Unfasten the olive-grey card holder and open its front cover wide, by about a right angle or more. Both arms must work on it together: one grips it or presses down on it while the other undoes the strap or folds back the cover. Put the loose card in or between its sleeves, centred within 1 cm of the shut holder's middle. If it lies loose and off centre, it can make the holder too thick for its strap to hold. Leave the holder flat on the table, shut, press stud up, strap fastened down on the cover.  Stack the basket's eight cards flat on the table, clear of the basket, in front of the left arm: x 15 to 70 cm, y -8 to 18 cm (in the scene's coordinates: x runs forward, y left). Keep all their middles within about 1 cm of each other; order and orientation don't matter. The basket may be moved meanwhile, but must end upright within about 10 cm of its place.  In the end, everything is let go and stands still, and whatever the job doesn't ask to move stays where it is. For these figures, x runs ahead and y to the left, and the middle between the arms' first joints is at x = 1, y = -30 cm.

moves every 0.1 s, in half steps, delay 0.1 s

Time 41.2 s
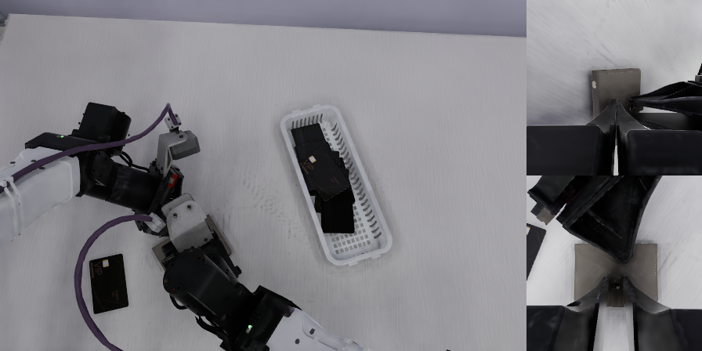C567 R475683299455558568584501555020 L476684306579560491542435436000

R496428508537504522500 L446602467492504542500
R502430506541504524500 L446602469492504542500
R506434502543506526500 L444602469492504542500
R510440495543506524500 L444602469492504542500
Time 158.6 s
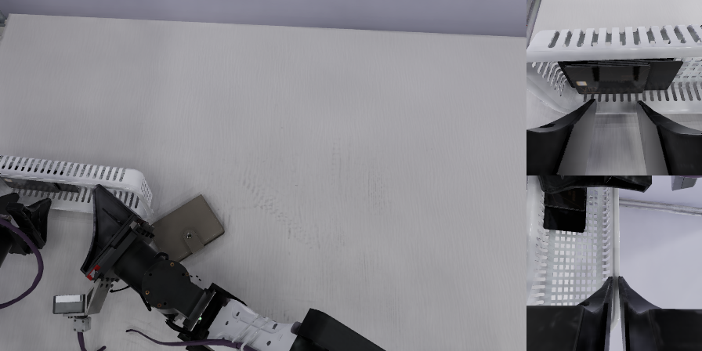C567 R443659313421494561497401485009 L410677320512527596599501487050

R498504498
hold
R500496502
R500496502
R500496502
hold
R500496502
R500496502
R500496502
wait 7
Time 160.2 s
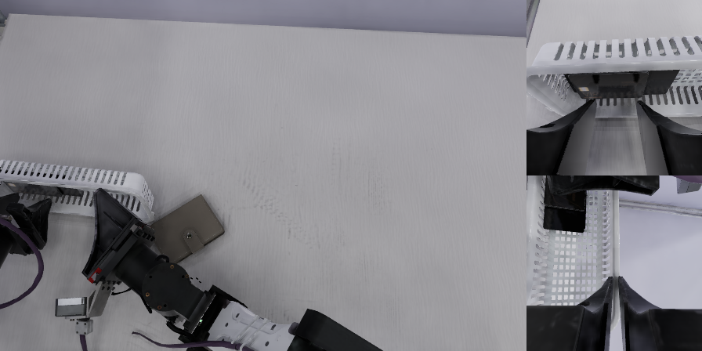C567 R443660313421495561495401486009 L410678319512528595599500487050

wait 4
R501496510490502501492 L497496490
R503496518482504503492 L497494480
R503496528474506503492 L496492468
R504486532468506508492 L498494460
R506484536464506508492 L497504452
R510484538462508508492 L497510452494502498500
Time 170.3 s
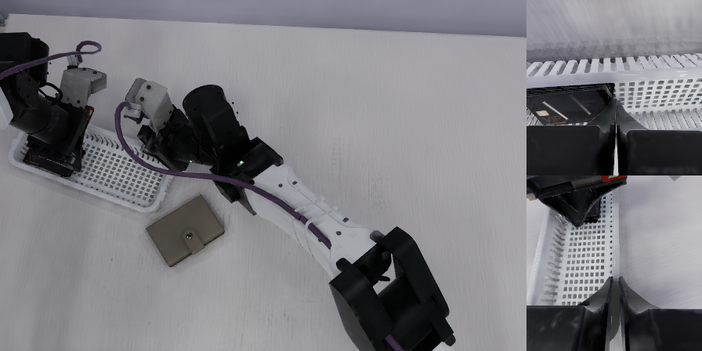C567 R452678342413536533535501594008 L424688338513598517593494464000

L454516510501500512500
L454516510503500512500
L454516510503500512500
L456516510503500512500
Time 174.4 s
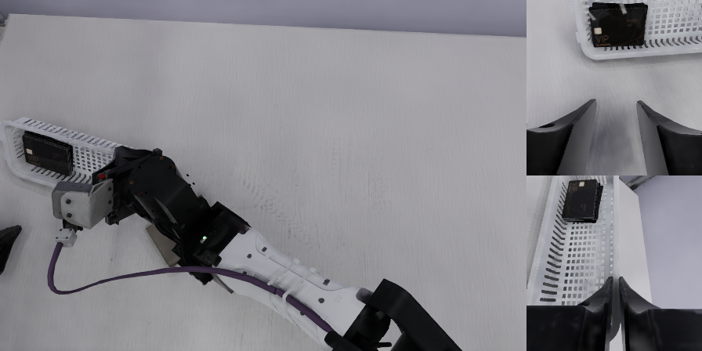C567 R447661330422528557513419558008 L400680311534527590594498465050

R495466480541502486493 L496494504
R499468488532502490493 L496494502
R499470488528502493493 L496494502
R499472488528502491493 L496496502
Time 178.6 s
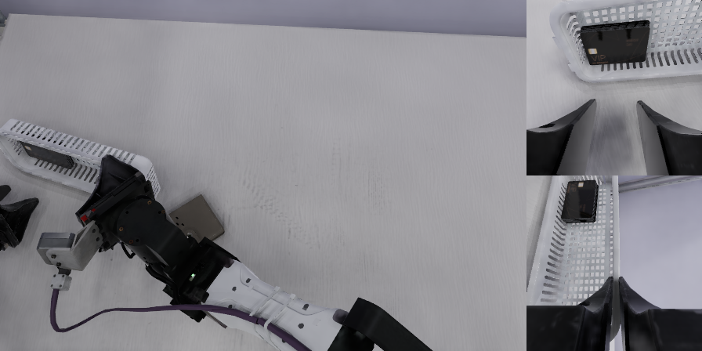C567 R444659325425518563502405530008 L405679323535528589593500464050

R491508518502500506493 L504498546502490498500
R491506516 L502496540504492498500
R491506515 L502494538504494500500
R491506515 L501496528
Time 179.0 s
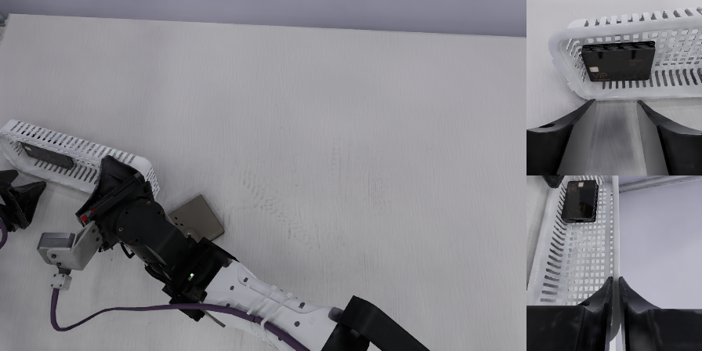C567 R444660325425518563502404530008 L407680330532529590594500467050

R493506514 L503496522
R495506512 L503496522
R499504510 L505496524
R500500506 L507498526
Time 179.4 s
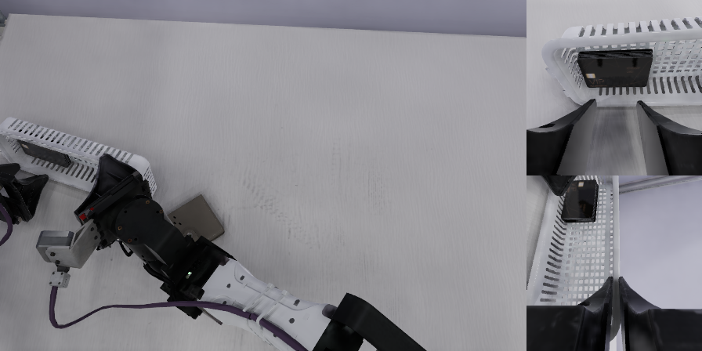C567 R443661326424516563503404529008 L407680333531529591595501467050

L507498524
L505498518
L503498514
L501496510
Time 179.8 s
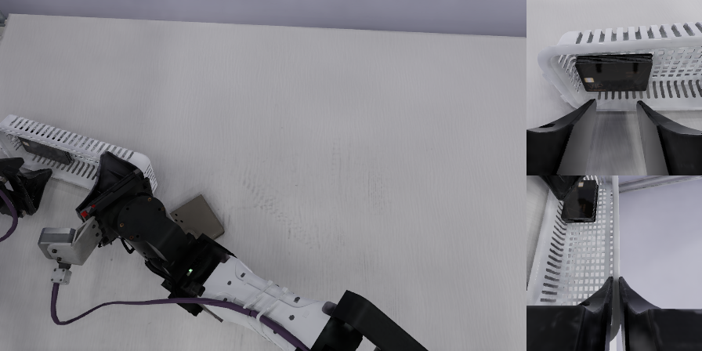C567 R443661327424516563504404528008 L408680335531529591595501467050

L500496508
L502498508
L502498506
L502496506
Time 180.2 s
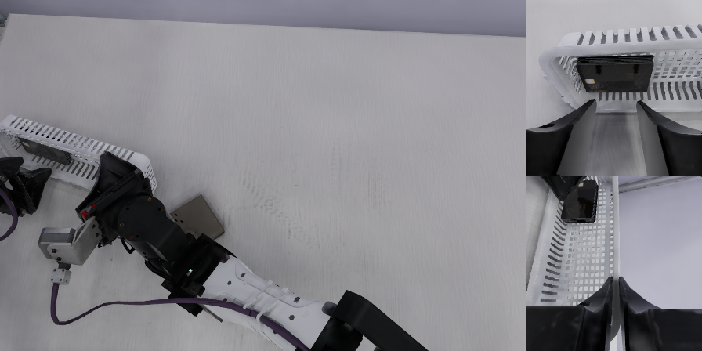C567 R443661327424516563504404529008 L408680335531529591595500468050

L500494506
L498494504
L498496504
hold
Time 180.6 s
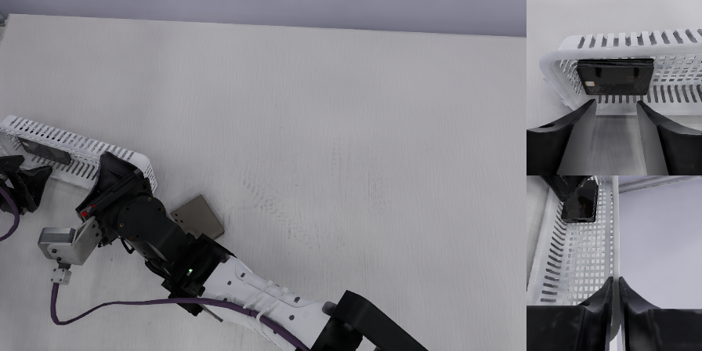C567 R443661327424516563504404529008 L408680336530528591595500468050

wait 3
R497500490510500495493 L502502502
R495498482520500493493 L502502506
R493498476529500488493 L502502506
R492504468535500486493 L502500504
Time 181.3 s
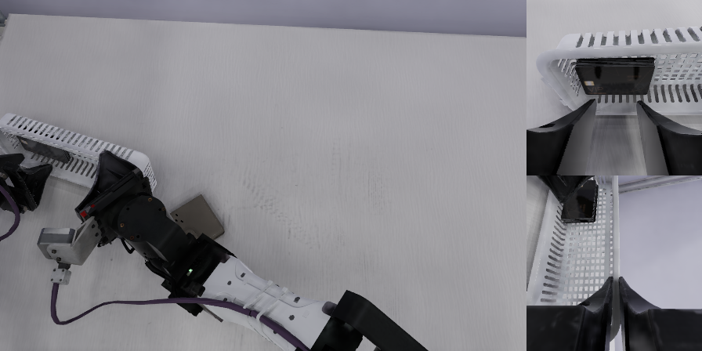C567 R442659327424514563504403525008 L408679337530527591595500468050

R490516458537500482493 L500502498
R492520458539500482493 L500506494
R494520460539502482493 L498506492
R498518464539504482493 L497508488
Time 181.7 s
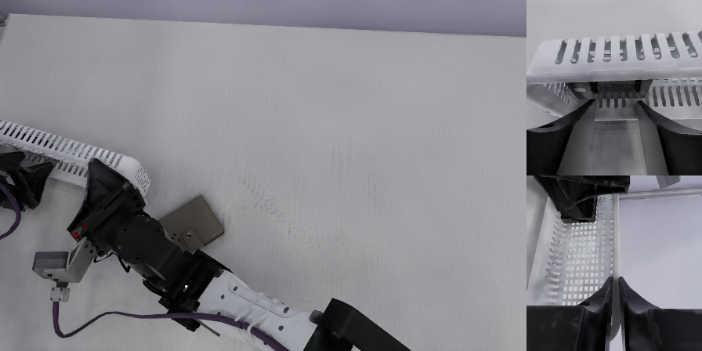C567 R440658322423507563499400510008 L408679337531527591595501468050

R503516476529506484493 L495514480
R505516484519506489493 L492518470
R507516490512506491493 L492528460
R510516491508504494493 L492534452
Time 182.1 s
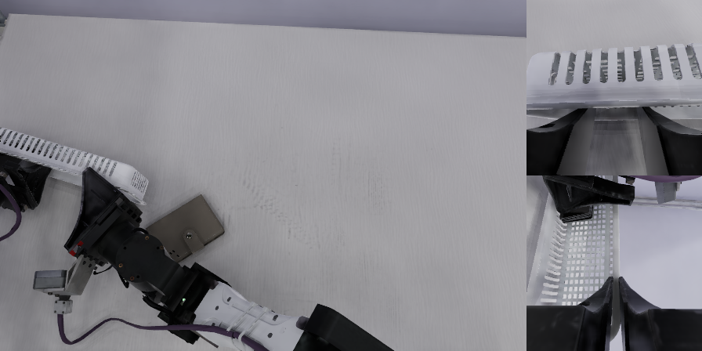C567 R439658320423503563495400498008 L408679337530526592595501468050

R510516491506504494493 L491538450
R508514492506504496493 L494540452
R506510494504504496493 L496534456
R502512494 L496522460
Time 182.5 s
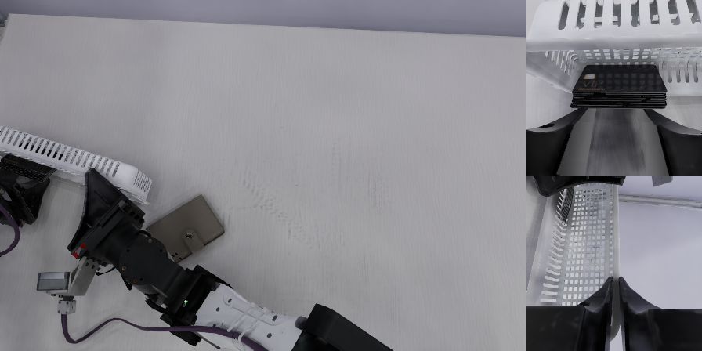C567 R440658319424501565494400495008 L406684331529528592595499470050

R500516494 L496512462502506502500
R500516496 L498508462502506502500
R500514500 L500506464502506502500
R500512500 L502504466500506502500
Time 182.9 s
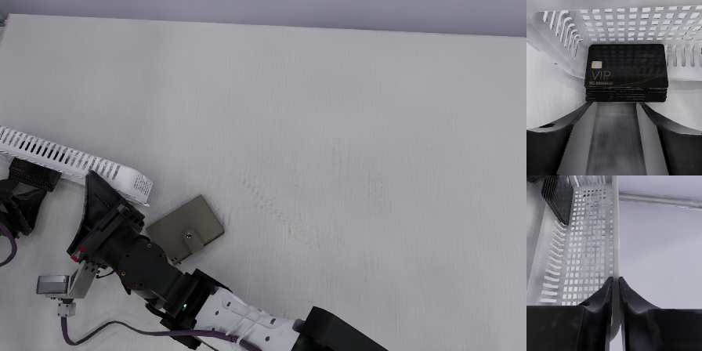C567 R440658318424501565493400493008 L404686328529527592596499470050

R500510502 L502504468500506500500
R500508502 L500504468
R500508498504498496493 L502504470
R498508496512498493493 L505504476
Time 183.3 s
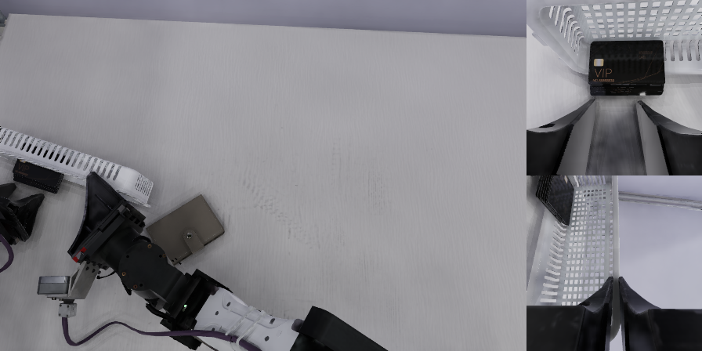C567 R440659318424502565492400494008 L403686326529526592595500470050

R498508494518498493493 L507504478
R498504492522498493493 L507504480
R500498502518498495493 L507504480
R503496512512498497493 L507504480
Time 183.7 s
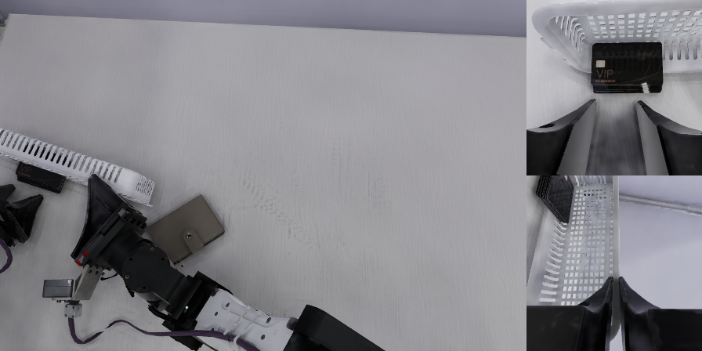C567 R440661318424500565489401487008 L403686325530526592595500469050

R507494524508498500493 L507504482
R510494532 L505502486
R510492536 L504502492
R510492540 L502502496
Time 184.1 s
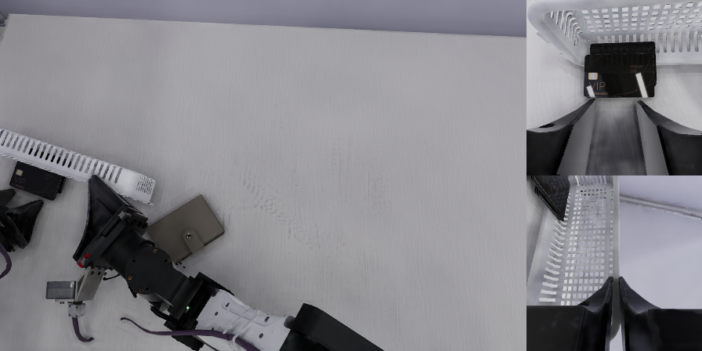C567 R440661318424499565488402484008 L404686323531526591595500468050

R510490540
R508490538
R506488534
R504488532
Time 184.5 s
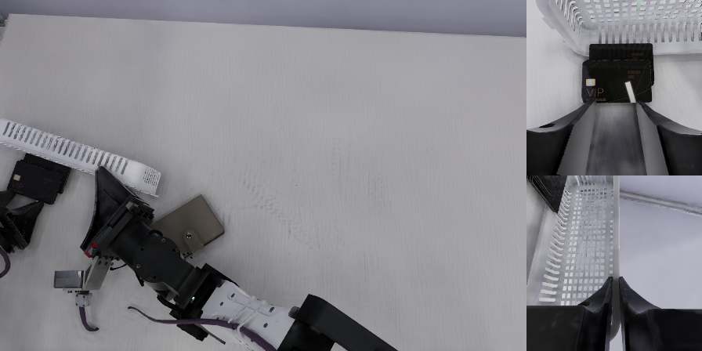C567 R442661322424498565488402484008 L404686323531527591595500468050

R501488528
R499488524
R497488520
R497488518
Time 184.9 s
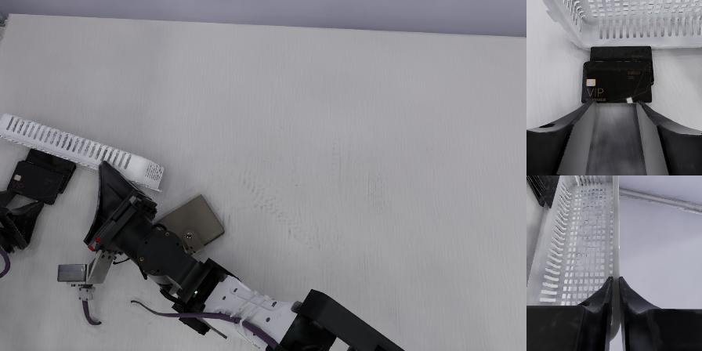C567 R443661324424498565488402484008 L404686323531527591595500468050

R497488516
R497488516
R499490514
R501494510
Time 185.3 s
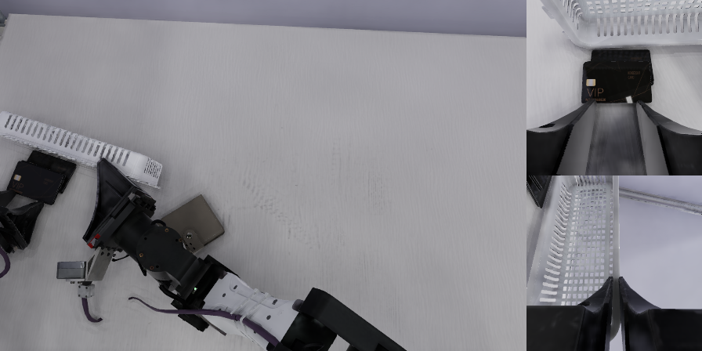C567 R442660325424498565489402483008 L404686323531527591595500468050

hold
hold
R498500498
hold
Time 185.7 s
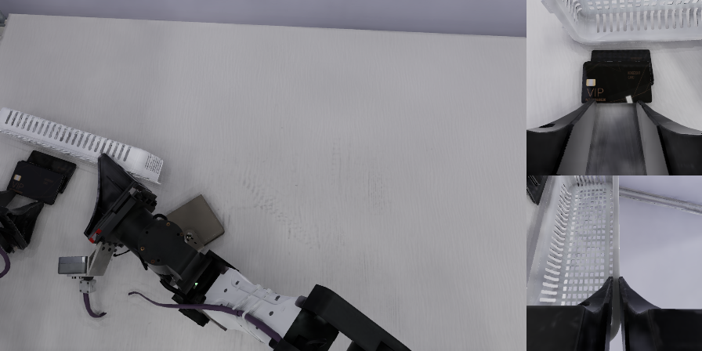C567 R442660326424498564488402483008 L404686323531527591595500468050

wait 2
R500476506 L502502506
R505452514 L505502512
R509430522 L507502518
R515410527 L505502522
R533400522497506510493 L505502526
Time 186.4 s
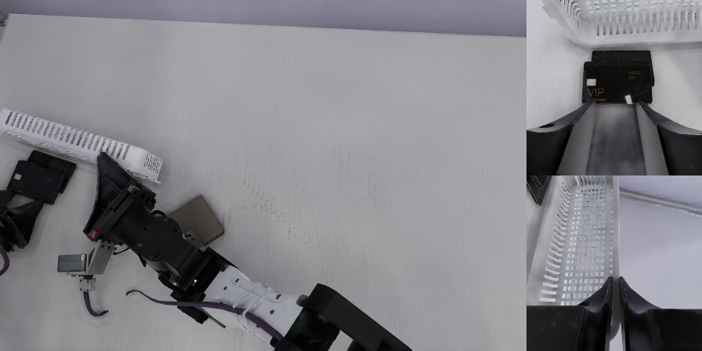C567 R442660328423501564486402484008 L404686323531527591595499468050

R549396513491510518493 L505502528
R572408498482514531493 L506502530
R591436485472518538493 L504502530
R607462480466522542493 L504504530
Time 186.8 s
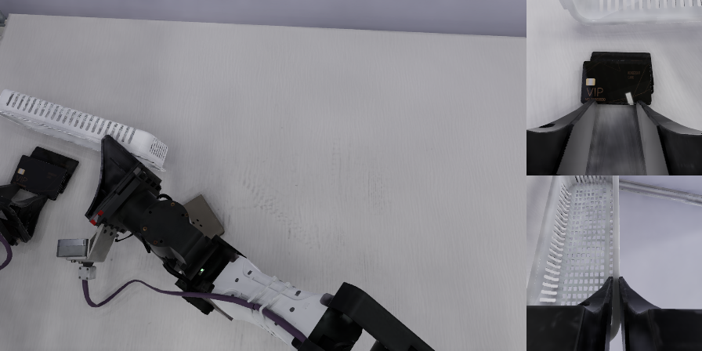C567 R447652329425500566490401490008 L405686326532528590594498467050

R613468486466526548493 L504504530
R618462488467530552493 L504504530
R620452490469532554493 L504504530
R620444488471532556493 L501504524
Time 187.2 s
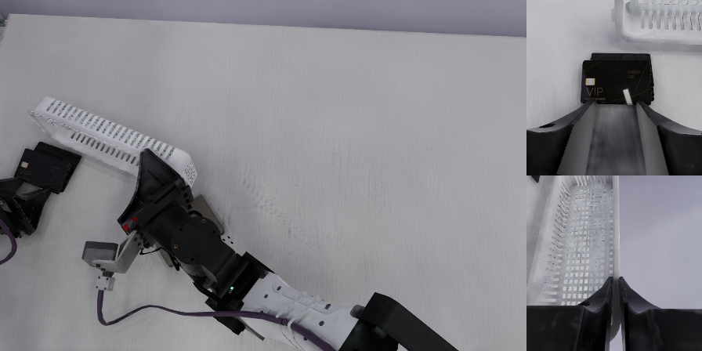C567 R461655326431505572502400509008 L406686329532528590594498467050

R617444486471532558493 L501504518
R617450484471530558493 L499504514
R617460484469530556493 L499504512
R619468482467530554493 L499498510
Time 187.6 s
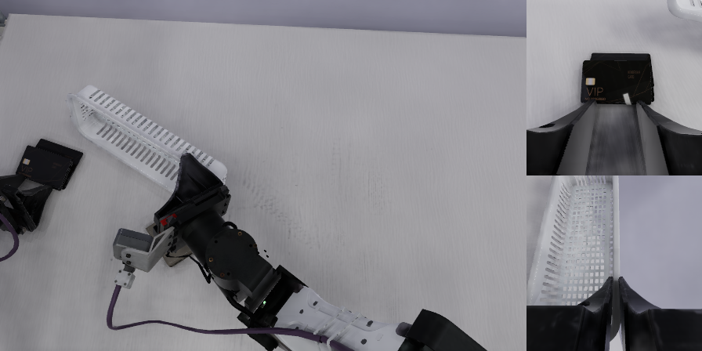C567 R476653323439505579523405523008 L407686330532528590594498467050

R617472482467530554493 L496494506
R617480480467530552493 L496488502
R615490480465530550493 L494484500
R615506478462528548493 L492468492502498504510
